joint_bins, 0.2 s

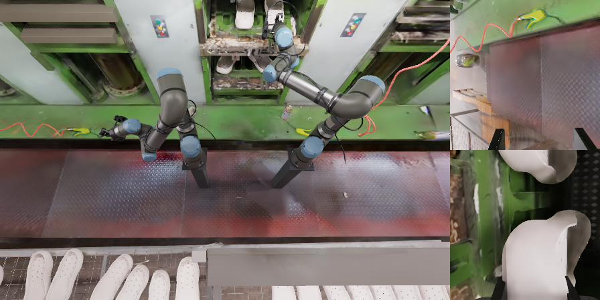R joints -42 -88 -98 -34 46 -60, 630 -133 810, 89 -3 -45, 45 -2 90, 47. L joints 15 -90 -145 15 75 100, 72 881 481, 8 77 -63, -1 -63 -78, 61. Camera -500 153 1663, 38 0 -92, 0 -100 0

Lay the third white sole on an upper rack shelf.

131 157 102 149 161 98 22 128 128 128 128 128 128 180
